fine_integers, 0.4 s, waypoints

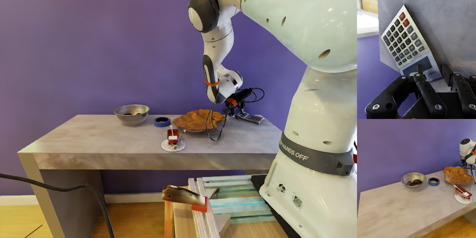R 634 -138 25, 14 -55 -82, -7 82 -57, 39. Camera -288 311 387, 92 -8 -37, -9 -100 0
63424,-13828,2461,-1624,28880,-8920,3912

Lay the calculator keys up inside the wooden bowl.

63436,-13828,2460,-1629,28880,-8919,0
